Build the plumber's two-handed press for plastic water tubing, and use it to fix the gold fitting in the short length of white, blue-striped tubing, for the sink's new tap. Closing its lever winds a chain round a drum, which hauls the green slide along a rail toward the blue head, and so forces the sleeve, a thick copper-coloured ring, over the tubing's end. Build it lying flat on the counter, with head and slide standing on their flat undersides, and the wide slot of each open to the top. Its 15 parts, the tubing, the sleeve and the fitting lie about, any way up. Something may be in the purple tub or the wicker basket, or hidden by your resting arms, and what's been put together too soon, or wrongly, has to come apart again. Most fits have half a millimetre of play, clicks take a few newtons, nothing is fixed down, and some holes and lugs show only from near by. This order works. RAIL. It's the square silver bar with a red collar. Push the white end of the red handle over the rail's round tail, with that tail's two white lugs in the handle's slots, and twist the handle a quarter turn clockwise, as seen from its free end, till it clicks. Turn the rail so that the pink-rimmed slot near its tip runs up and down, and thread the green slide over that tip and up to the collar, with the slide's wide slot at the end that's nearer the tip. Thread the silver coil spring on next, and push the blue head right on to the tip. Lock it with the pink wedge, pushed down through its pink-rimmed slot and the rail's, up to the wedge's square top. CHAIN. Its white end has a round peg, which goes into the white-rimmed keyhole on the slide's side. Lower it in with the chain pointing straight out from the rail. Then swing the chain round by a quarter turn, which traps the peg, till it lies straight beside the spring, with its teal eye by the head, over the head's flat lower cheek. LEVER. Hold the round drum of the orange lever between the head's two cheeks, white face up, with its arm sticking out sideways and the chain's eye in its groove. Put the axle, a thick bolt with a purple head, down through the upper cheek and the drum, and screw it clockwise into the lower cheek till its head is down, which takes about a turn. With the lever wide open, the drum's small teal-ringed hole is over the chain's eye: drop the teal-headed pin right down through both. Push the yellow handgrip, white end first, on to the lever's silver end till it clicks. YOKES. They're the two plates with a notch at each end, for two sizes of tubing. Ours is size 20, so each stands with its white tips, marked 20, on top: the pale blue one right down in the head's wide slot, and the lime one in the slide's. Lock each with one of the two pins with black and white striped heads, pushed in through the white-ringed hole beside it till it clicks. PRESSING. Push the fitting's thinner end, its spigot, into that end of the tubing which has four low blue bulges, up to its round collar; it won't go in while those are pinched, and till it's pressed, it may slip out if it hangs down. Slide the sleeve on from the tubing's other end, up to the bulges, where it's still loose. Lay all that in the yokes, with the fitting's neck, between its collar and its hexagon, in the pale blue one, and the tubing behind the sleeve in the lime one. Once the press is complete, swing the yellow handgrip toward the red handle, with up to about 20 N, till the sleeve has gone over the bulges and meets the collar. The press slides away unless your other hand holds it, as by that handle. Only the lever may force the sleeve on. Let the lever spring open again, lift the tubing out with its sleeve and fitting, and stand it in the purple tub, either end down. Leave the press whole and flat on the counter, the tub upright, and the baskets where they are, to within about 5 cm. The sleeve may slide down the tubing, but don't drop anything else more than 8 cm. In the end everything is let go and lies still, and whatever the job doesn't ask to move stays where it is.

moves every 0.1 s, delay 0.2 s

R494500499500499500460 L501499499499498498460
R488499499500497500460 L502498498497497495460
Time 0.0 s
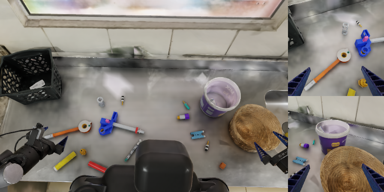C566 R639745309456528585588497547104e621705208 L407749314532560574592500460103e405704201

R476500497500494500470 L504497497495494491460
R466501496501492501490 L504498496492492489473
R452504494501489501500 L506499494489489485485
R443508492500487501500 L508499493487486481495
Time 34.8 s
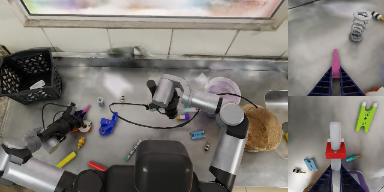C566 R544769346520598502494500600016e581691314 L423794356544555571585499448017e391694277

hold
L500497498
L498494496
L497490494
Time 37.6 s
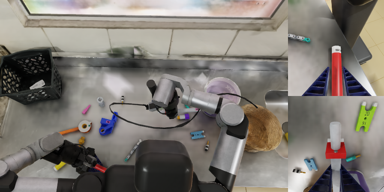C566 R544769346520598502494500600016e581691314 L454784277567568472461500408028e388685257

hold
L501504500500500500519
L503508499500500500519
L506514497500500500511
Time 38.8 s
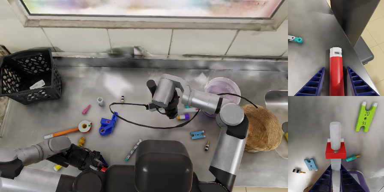C566 R544769346520598502494500600016e581691314 L458794275567568472461501408047e388689267

hold
L500501500499499500460
L500501500499499500460
L499500500500500501466
L499500500500500500477
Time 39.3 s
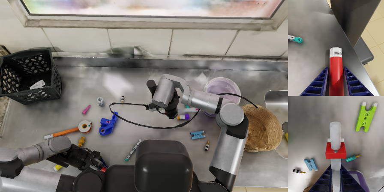C566 R544769346520598502494500600016e581691314 L459794275568568472461500408024e388689267

L500500500500500500477
L500500500500500500477
hold
hold
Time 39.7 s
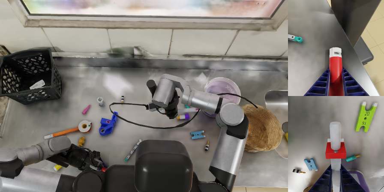C566 R544769346520598502494500600016e581691314 L458794275567568472461500408024e388689267

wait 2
L500492500
L500484500
L501470501
L501460501
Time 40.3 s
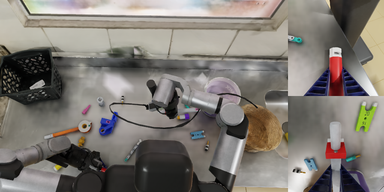C566 R544769346520598502494500600016e581691314 L458793275567568471461500408024e388688264

L502466502
L502475502
L501487501
L501496501
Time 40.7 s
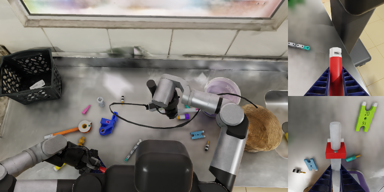C566 R544769346520598502494500600016e581691314 L458779275567568471461500408024e388684253

hold
hold
Le497510491
Le495522483
L502498501e494529480
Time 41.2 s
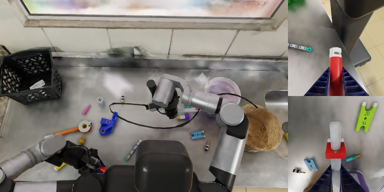C566 R544769346520598502494500600016e581691314 L458778275567569471461500408024e387686250

Le496532480
L499502497e497536480
L499503494e499540479
L501504493497499500490e500545481
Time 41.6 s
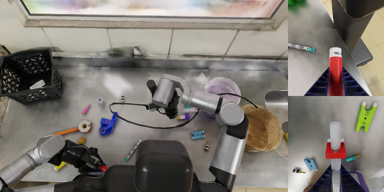C566 R544769346520598502494500600016e581691314 L458776277567569473460503408024e386695244

L503503496e502548484
L503503498e504549487
L503502499
L502502500
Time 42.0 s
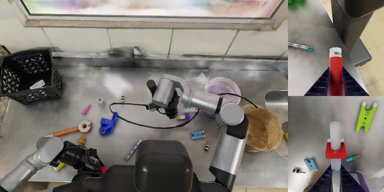C566 R544769346520598502494500600016e581691314 L458777275568568472461501408024e386705238

L501502499
hold
hold
hold
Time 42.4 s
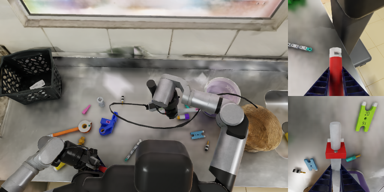C566 R544769346520598502494500600016e581691314 L458777275568568472461501408024e386710237

hold
hold
hold
hold
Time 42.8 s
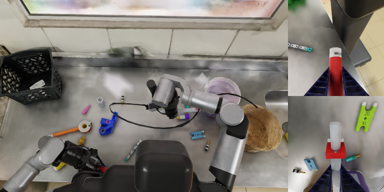C566 R544769346520598502494500600016e581691314 L458777275568568472461501408024e386712236

hold
R500504506503499501490
R499507512506497501490
R498512522511495502490 Le497484507
R495515529515494503490 Le497480508
R492519535519492504490
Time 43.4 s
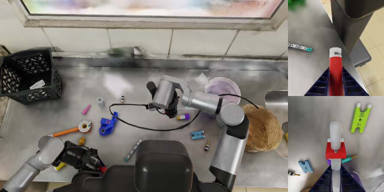C566 R543772352518597512490489599016e582692314 L459777275568568472461501408024e386711237

R489522539523491505490
R487521534523490505490
R485519528522490506490 Le498485507
R484514520521491507490 L502497503498498499490e498484509
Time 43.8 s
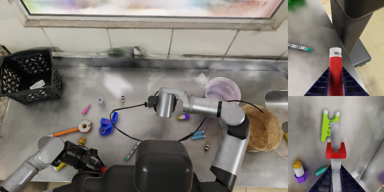C566 R538779369510588546480457588016e585697313 L458777275568568472461500408024e386708238

R485512514520491506490 L504496505495495498490
R484508505518491507490 L508492512492490495490
R484507499517492507490 L512488517489487494490
R484503493517492508490 L515486524484483492490
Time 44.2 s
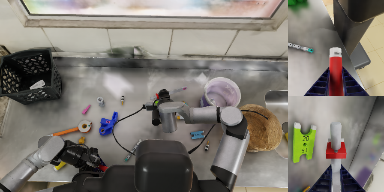C566 R531782377494569572475429566016e589705312 L461775277572563472468495405024e385705242

R486501488516492508490 L518484528480481490490
R486497481515492508490 L518485531477480489490
R488493478516492509490e515534486 L518485533475481489490
R489490471515492510490e518536482 L518488534473483489490
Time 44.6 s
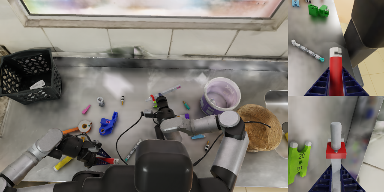C566 R525780374478547586478412542016e593716309 L469768287587545477491470405024e385707250

R494488467514493511490 L519488535473485489490
R494482465515493511490 L519491535472487490490
R496482462514493510490 L519493536471488491490
R498484466511494508490e518528474 L520497537469490492490
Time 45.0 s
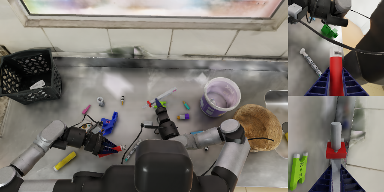C566 R519773362462520591489402517016e598728303 L478762300596523483502433425024e387718259

R499486471509496507490e519527472 L520499537469491493490
R502490481505498506490 L519503537469493494490
R501492487504498504490 L518507537469494495490
R501496494e507508488 L515509533474495497490
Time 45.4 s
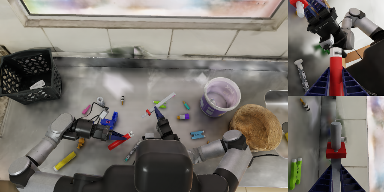C566 R517766350455503589498400502016e603736295 L487761313599506487501407464024e393731270

R502501498e507508488 L512510528479496499490
R503499501 L507509520486497500490
R501498502 L504507515491497500490
R501499501 L500505509495498500490
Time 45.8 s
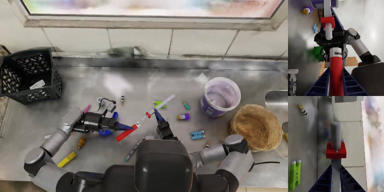C566 R518765348454500589500400500016e605739291 L494764323599500489499400495024e400738278

Re502502496 L497503505
L496502504
L497502504
L497502503
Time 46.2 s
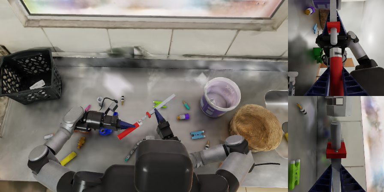C566 R518765349454500589500400500016e605739291 L495764325599499489499400499024e402740280

L497502503
L497502503
L498501502
L498501501
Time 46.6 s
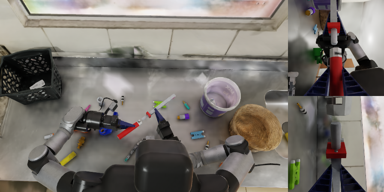C566 R518765349454500589500400500016e605739291 L495764325599499490499400500024e402740280

hold
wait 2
L502500502
L503501503500499500490
L505500505
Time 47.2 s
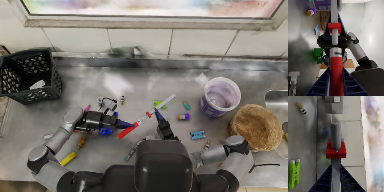C566 R518765349454500589500400500016e605739291 L494765326600499491499400500024e402740280

L507500505500499500490
L507500505
L506500502
L505500502
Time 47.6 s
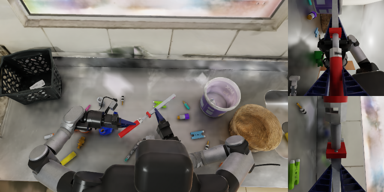C566 R518765349454500589500400500016e605739291 L496765328600500493500400500024e403740281

L504500502
L503500502
hold
hold
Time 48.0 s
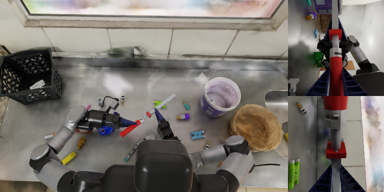C566 R518765349454500589500400500016e605739290 L497765328600499492499400500024e404741281

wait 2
L502500501
L503500502
L505500504
L506500505
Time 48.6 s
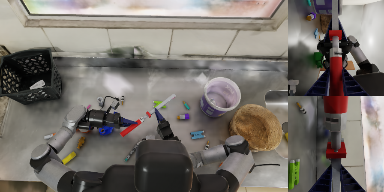C566 R518765349454500589500400500016e605739290 L498765329600499492499400500024e404741282

L507500506
L507500506
L507500506
L507500506
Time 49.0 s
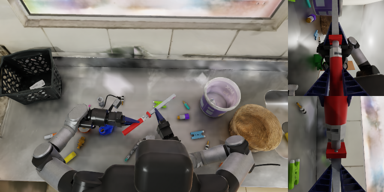C566 R518765349454500589500400500016e605739290 L501765331600499492499400500024e406742284

L506500505
L506500505
L504500503
L503500502
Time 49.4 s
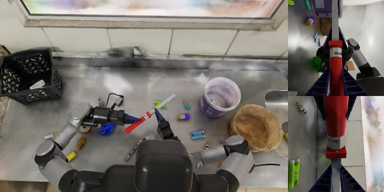C566 R518765349454500589500400500016e605739290 L503765333600499492499400500024e408742286

L502500501
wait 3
R499500500497500498490 L501500501503500502490
R499500500494500495490 L501500501506500504490
R497498499489499492490 L500498500512500509490
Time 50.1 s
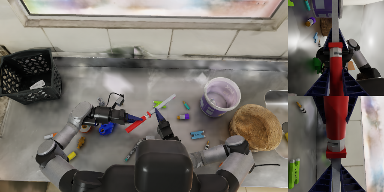C566 R519766349455503589498400502016e606737291 L504766333600501492501400499024e408741286

R497498499485499488490 L500498500516500512490
R497495499483499487490 L500496500518500514490
R498496499482500486490e496475517 L500496500519500515490
R497495499483500486490e491475518 L500496500519500515490
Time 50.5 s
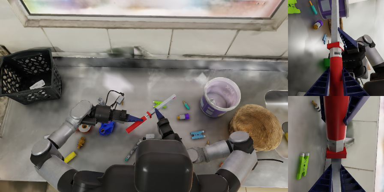C566 R519767349457525587484403520016e606731295 L504767334599516494515403482024e404736286

R498496499483500486490 L500497499519501514490
R498496499483499486490 L500497499519501514490
R498495500484500487490 L500497500518500514490
R498496502489500491490 L500497501513500510490
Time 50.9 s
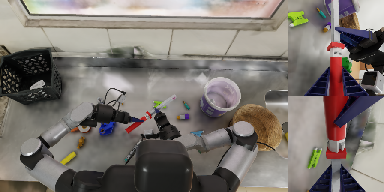C566 R519768348467560573463421548016e602719303 L504767333592539502536419453024e398725286

R497496502493500494490 L500497500509500506490
R497498500496500497490 L500499499504500503490
R497498500 L500498499
R498499500
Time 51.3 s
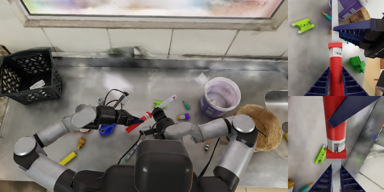C566 R519767348475572565455432558016e598712308 L504766334587548509544430443024e396718285

R498499499
R498499499
R498499499
R498500499
R498500500
hold
L501500500500500500514
L501500500500500500514
L501500499500500500512
R504499502
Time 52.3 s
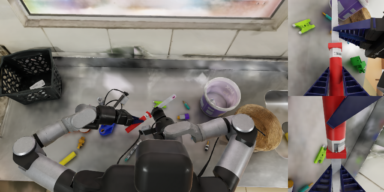C566 R518767348474572565455432558016e597711308 L504766334587548509544431443030e396718285

R503499502 L498499502
R502500501 L496496504
L492490508
L489485512
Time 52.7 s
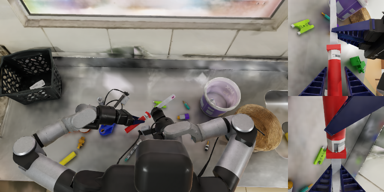C566 R518767348474572565455432558016e597711308 L504765334587548509544430443037e396717286

R505501502 L493490510
R510502504 L497497504
R517503506
R521504508
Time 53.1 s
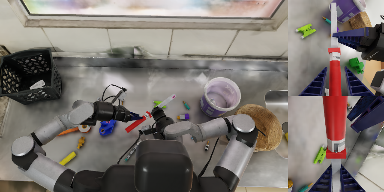C566 R520767349474571565455431558016e600711307 L501761337587548509544431443037e396716286

R522508501497498499490
R519511492494497499490
R514514478490497497490
R510516467487496496490
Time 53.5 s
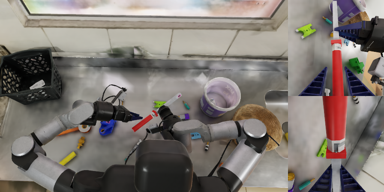C566 R528770349473575561453435559016e607708302 L501761337587548509544431443037e396716286

R507517456484496493490
R508519451482497490490
R512517458481501488490
R520517466481506486490
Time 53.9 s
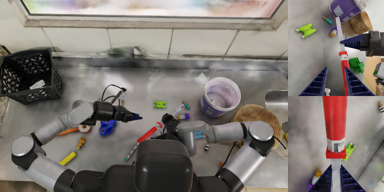C566 R532778332479589540445455571016e608706301 L501762337587548509544431443037e395716286

R527512486484513486490e483503512 L499491502501503501500
R532509498486518485490e484502510 L499482504502505503500
R532502515489525487490 L509479499505509505500
R530498524491528489490 L518483488506514507500
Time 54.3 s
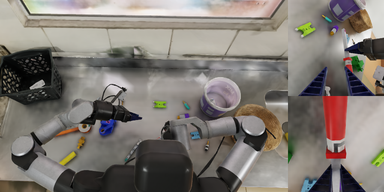C566 R544783323503598517453486587016e602705306 L501758337587550506543432440037e397715288

R526492533494530492490 L533491473508520509500
R522488537496531494490e485484507 L542497464510523511500
R517484539498531497490e485481507 L549504455512526511500
R516482539500531498490 L551509454514528511500
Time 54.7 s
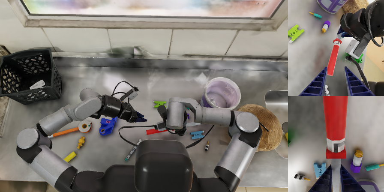C566 R555781334519598501492500600016e597703309 L511755328579561492534445423037e405712298

R512484531500526500490 L552514452515528509500
R508486525500521501490 L551517453516527508500
R504489517500514501490e491487502 L549522453516527507500
R502492512501509501490e493485501 L548524454516526505500
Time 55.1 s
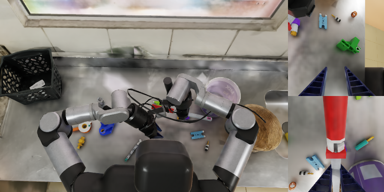C566 R561774347519598494529500596016e592698311 L532761309564574479506468405037e425712312

R502497506501504500490 L544527457515524504500
R501500502 L541529459514523503500
L534527468512519502500
Re497491499 L527523474509515501500
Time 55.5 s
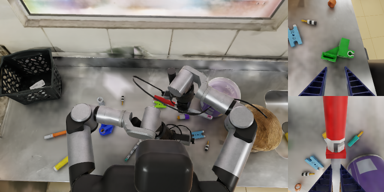C566 R561772351517598494536499593016e590694311 L550771291552582476473490404037e449714318

Re497489499 L518517484506510500500
R503500500 L512512488504507500500
L506506495503503500500
L502502497
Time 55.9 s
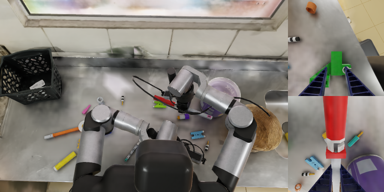C566 R561772350517598494536500593016e589692311 L558779283548585477457499410037e463716318

hold
hold
hold
hold
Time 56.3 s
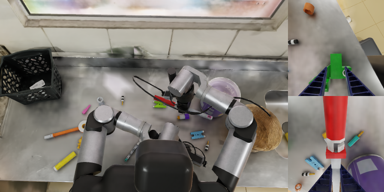C566 R561772350517598494537500593016e589692311 L558779283548585477457500410037e465716318

hold
hold
L502504499499500500515
L502508499499500500515
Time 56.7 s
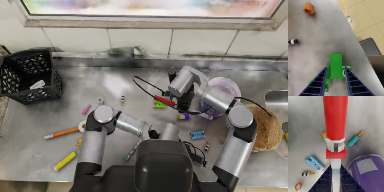C566 R561772350517598494537500593016e589692311 L558779283548585477457500410037e465717318

L504515498500500500509
L505520497
L504521497
L504519498
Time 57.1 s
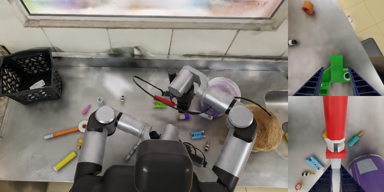C566 R561772350517598494537500593016e589692311 L560784282548585477456501410051e466719317

L503512498
L502507498e503498500
L501503500e502495501
hold
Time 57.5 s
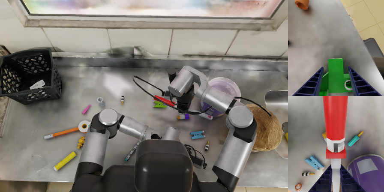C566 R561772350517598494537500593016e589692311 L561790281548585477457500410051e467722316

hold
hold
L500500500500500500460
L500500500500500500460
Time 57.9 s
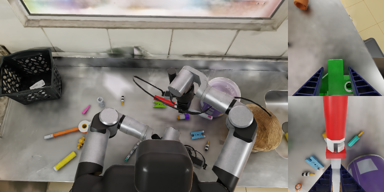C566 R561772350517598494537500593016e589692311 L561790281548585477456500410051e468722316

L500500500500500500461
L500500500500500500473
L500500500500500500473
L500500500500500500473
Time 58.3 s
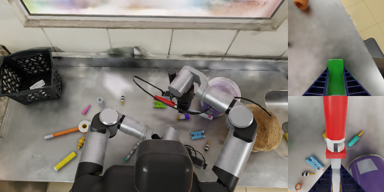C566 R561772350517598494537500593016e589692311 L561790281548585477456500410028e468721316

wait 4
L500497500
L500493500
L498486503
L497479505
R499499497500503500490e498492499 L489475513
